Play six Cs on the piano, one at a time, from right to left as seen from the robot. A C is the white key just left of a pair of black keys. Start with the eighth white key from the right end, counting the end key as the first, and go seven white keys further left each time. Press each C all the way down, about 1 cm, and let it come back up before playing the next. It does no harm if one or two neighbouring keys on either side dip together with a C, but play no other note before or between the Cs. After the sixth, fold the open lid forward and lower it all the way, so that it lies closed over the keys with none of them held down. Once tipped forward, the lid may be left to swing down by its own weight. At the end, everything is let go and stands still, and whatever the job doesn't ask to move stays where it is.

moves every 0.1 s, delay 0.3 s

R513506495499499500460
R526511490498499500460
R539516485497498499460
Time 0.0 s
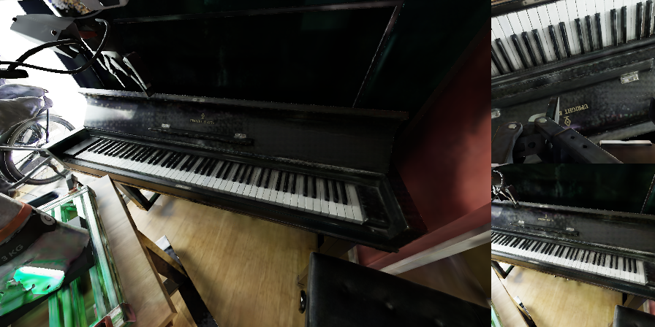C545 R426541363498596527413485547088e359447252

R537514487498498499460
R541514487497497498460
R543514488497496498460
R548515487497496498460
R541512490497497498464
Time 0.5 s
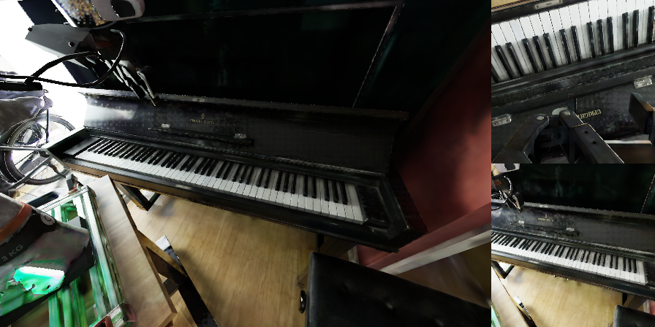C545 R433545359497597526413484547052e362445255

R543513489497497498473
R544514488496497498483
R549516486496496498493
R542513489497497498500
R543514488497497498500
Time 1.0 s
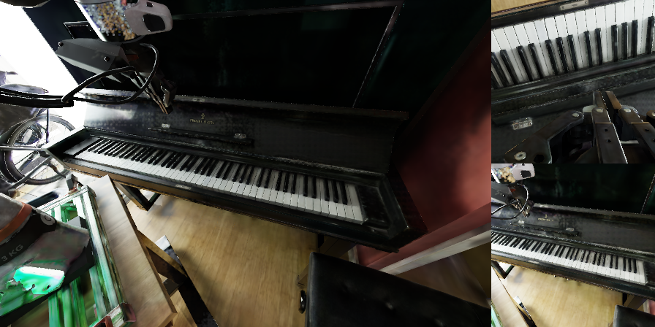C545 R446551354497597523412486545004e368442262

R545515488496496498500
R549517486496496498500
R542514488497496498500
R543516487496497498500
R544517487496496498500
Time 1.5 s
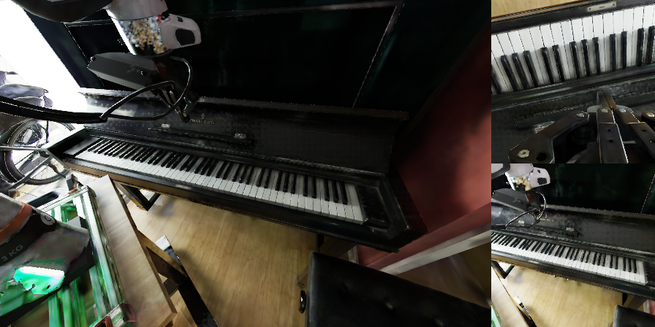C545 R458556349497598520411488543000e376441270

R548518486496496498500
R542515488497497498500
R543516488497497498500
R544518489497497498500
R548519488498496498500
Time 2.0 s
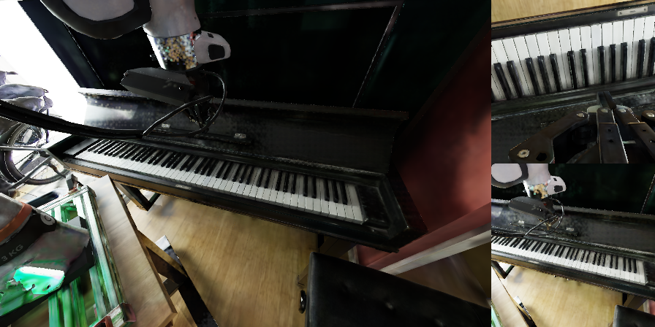C545 R471563343497599516409490541000e385440278

R540516491498497499500
R542518490498497499500
R544519490498497499500
R548521489498497499500
R541517490498497499500
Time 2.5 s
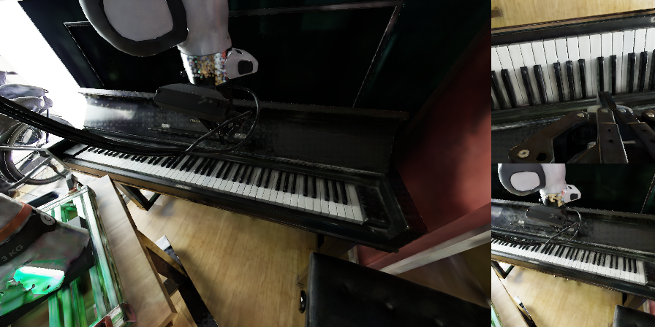C545 R484569338498599512408493539000e394442287

R542519490498497498500
R543520490498497498500
R547522489498497498500
R540518491499498499500
R542520490498497499500
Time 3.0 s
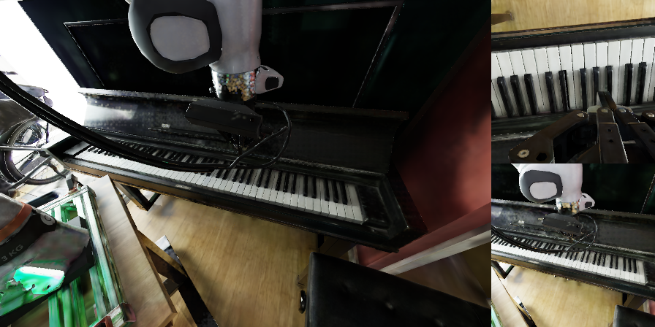C545 R496576334498600509407495537000e404446295

R543522490498497499500
R547524489498497499500
R539520492499497499500
R540523492499497499500
R540524493499497499500
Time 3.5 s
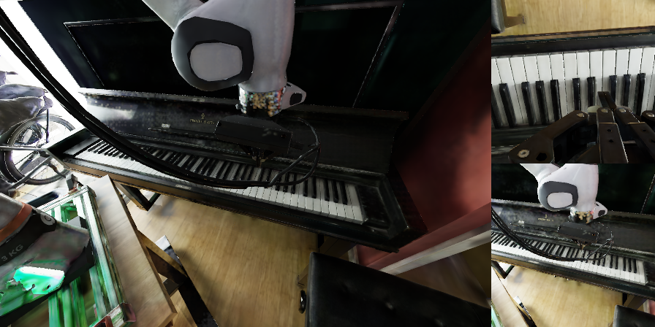C545 R508583329499600505406497535000e413452302

R544527493499497499500
R538522495499497499500
R539525494499497499500
R539527494500497500500
R542529494500497500500
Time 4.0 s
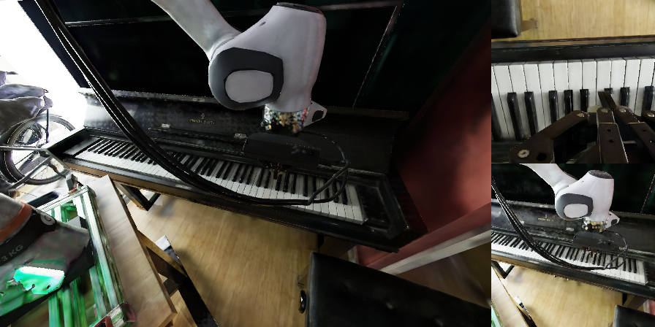C545 R520592324499600501405499533000e423460307

R536524495
R535527495
R535530496
R536532497
R532527498
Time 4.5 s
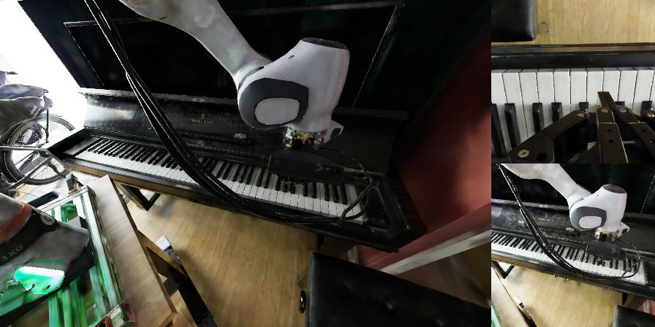C545 R531601320500600498405501531000e433470310

R523525501
R515523505
R510519507
R507516507
R507513506
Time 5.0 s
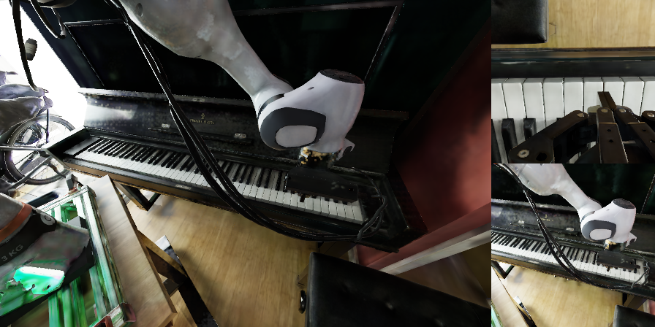C545 R541613317500600498405501530000e441481310

R507510504
R507508503
R508507503
R508506503503499499500
R507507504503499499500
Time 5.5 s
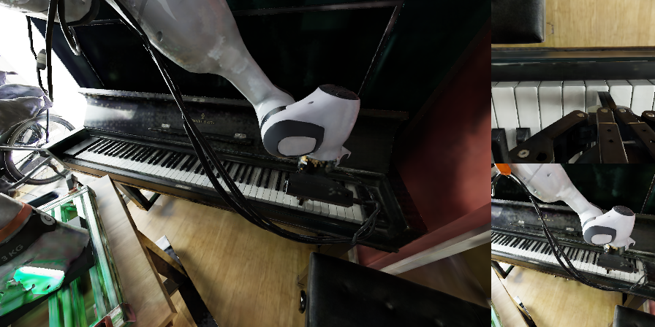C545 R540618318499600498405500530000e444485311

R507507504
R506508504
R506509504
R506509504
R506509504
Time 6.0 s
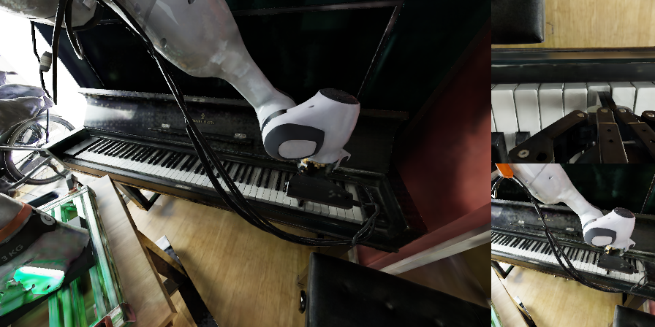C545 R541620318499600498405500530000e444486311

R506508504
R506508504
R506508504
R505508504
R505508504
R505508504
R504508503
R504508503
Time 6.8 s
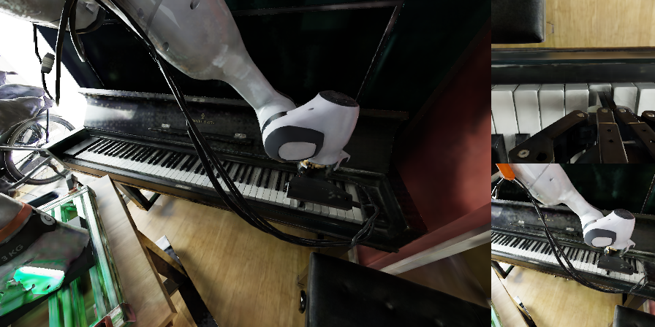C545 R541621318499600498405500530000e445487311

R503508502
R503508502
R502508502
R502508502
R502489502
R501469502
R491461505
R480455507
R462463508
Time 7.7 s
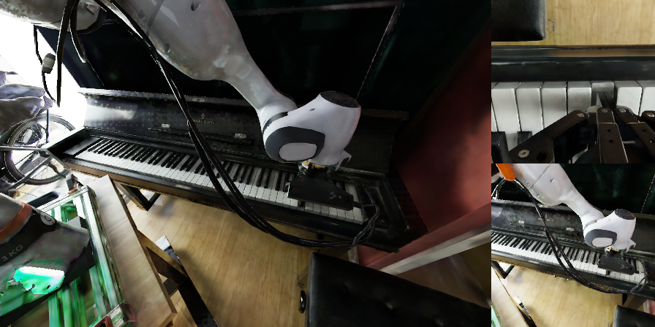C545 R542620319500600499405500530000e444486311

R447473509
R439481509
R450486505
R450489504
R450491503
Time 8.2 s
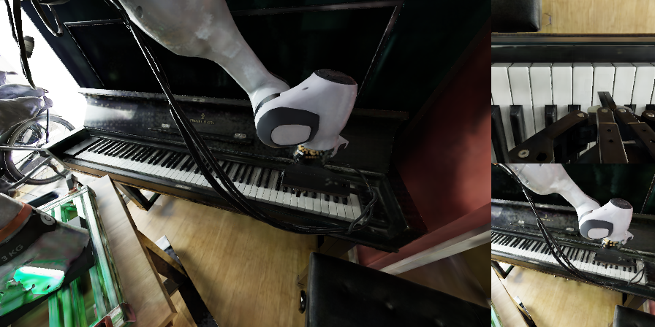C545 R536612323500600501404500529000e440479311

R447492504
R456491503
R455493505
R454496506
R453498506
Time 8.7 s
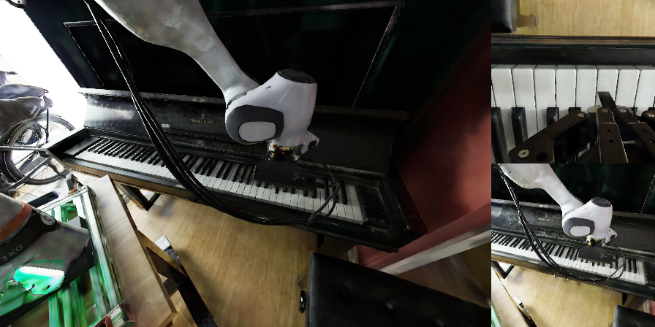C545 R521612327499600501404499528000e433471313

R458498506
R467501504
R476504502
R483505501
R488504500
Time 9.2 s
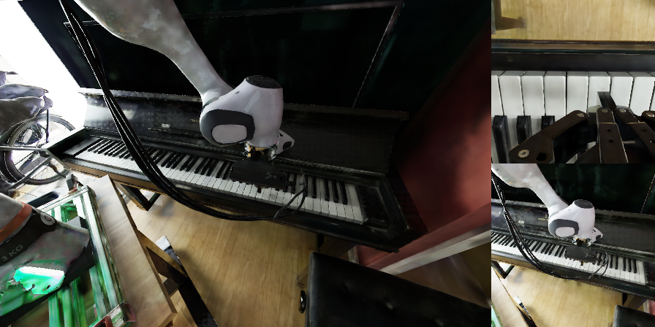C545 R507615330499600500404499527000e428467314

R493504501
R496505500
R497505500
R498506499
R498505499
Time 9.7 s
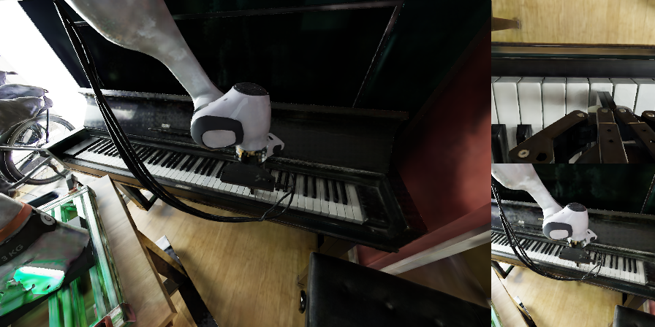C545 R502619330499600500404499527000e427467315

R498505499
R499505500
R499505500
R498506500
R498507500
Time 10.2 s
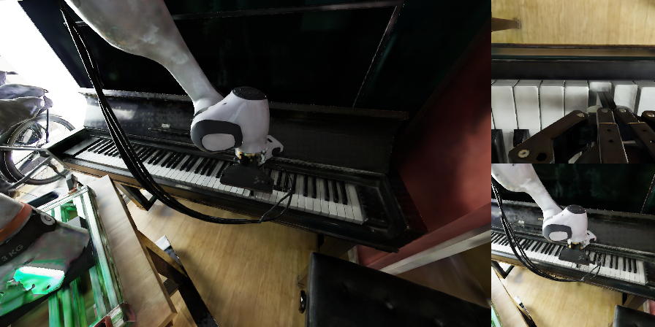C545 R502620330500600500404500528000e428468315

R498507500
R498506500
R498506500
R498506500
R498507500
R498507500
R498506500
R498506500
R500488500
R503469501
R493461504
R481456506
R462464509
R448474510
R440482509
R452486504
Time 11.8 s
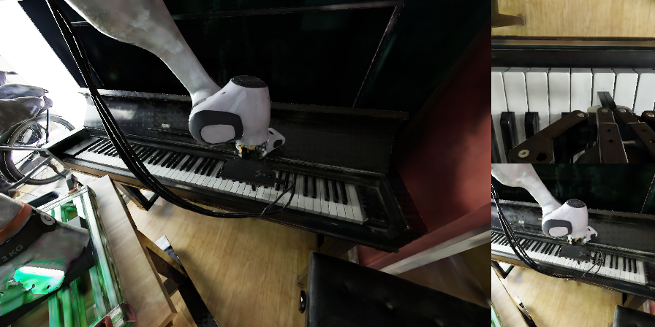C545 R502613333502600501404501528000e424464314

R454489503
R455491503
R451493505
R460493504
R459495506
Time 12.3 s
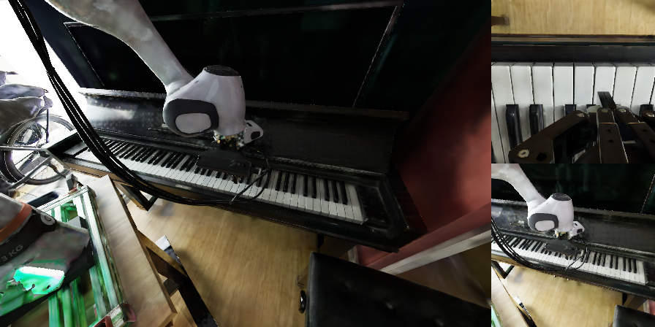C545 R486611337499600500404499528000e416458313

R458498506
R457500507
R461500506
R470503505
R479506503
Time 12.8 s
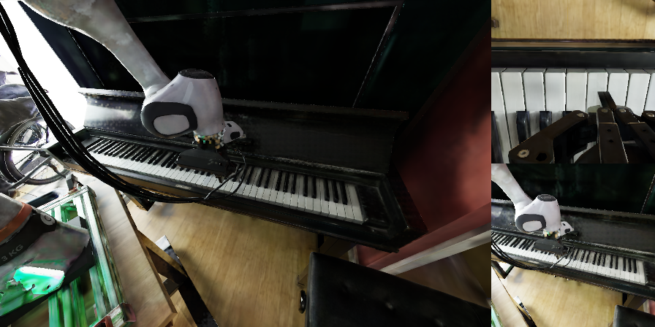C545 R471614341499600499404499528000e411456314

R486507501
R491508500
R495508498
R498508497
R499507497
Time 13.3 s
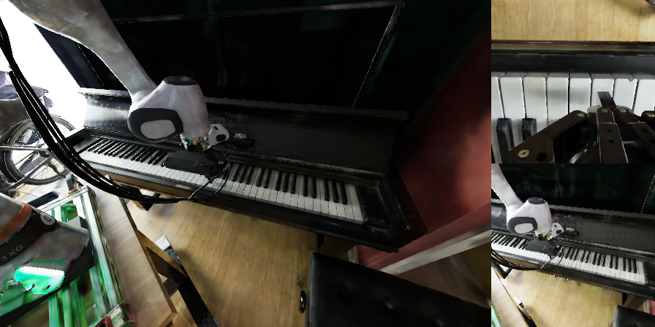C545 R463617343499600500404499528000e410456316

R500507498
R500506498
R500506499
R500506499
R500505499
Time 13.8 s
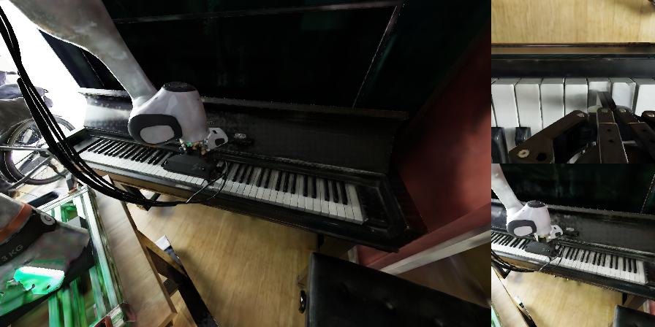C545 R462620342500600500404500529000e412457317

R500506499
R500507499
R499507499
R499507499
R499507499
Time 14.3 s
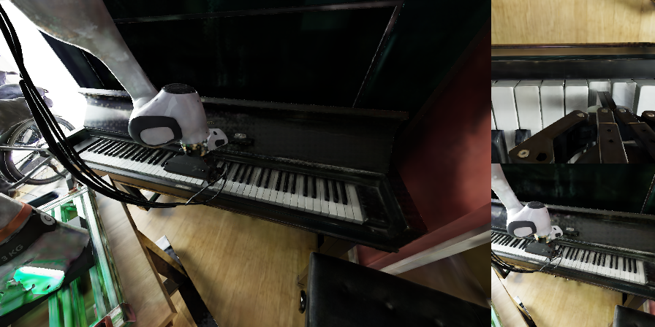C545 R462620342500600500405500530000e412458317

R499507499
R499507499
R499507499
R499507499
R499507499
R500488499
R501469500499498500500
R491461503
R478456507
R460465510
